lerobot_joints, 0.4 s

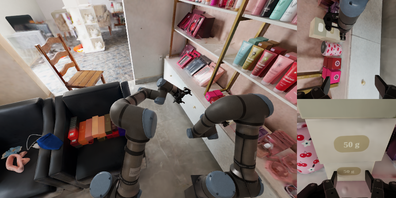R joints -86 -126 -133 10 32 65, 498 -628 34, 26 -83 -49, -96 -30 0, 59. L joints -111 -127 -80 -38 42 132, 603 -282 207, 0 -79 -61, -27 59 -77, 88. Camera -103 35 945, 70 3 -72, 0 -100 -3
{"right_j1.pos": -85.7, "right_j2.pos": -125.8, "right_j3.pos": -132.8, "right_j4.pos": 10.0, "right_j5.pos": 31.8, "right_j6.pos": 64.7, "right_grip.pos": 68, "left_j1.pos": -111.1, "left_j2.pos": -127.3, "left_j3.pos": -80.0, "left_j4.pos": -37.6, "left_j5.pos": 42.3, "left_j6.pos": 131.9, "left_grip.pos": 100}

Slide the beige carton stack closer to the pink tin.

{"right_j1.pos": -88.3, "right_j2.pos": -126.9, "right_j3.pos": -130.7, "right_j4.pos": 12.7, "right_j5.pos": 32.8, "right_j6.pos": 60.4, "right_grip.pos": 67, "left_j1.pos": -111.1, "left_j2.pos": -127.4, "left_j3.pos": -79.9, "left_j4.pos": -37.7, "left_j5.pos": 42.4, "left_j6.pos": 131.9, "left_grip.pos": 100}
